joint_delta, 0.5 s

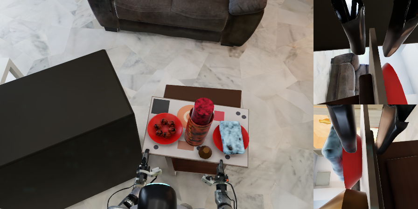R joints -7 -38 39 47 -34 -7 -53, 294 -284 754, 100 -3 -2, -2 -1 -100, 26. L joints -12 6 -35 40 67 19 38, 335 71 753, 99 -14 -1, 1 -2 100, 27. Camera -102 -10 2057, 48 3 -88, 3 -100 -1

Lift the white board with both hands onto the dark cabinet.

R473510504536499485506499 L462487511553487485514499
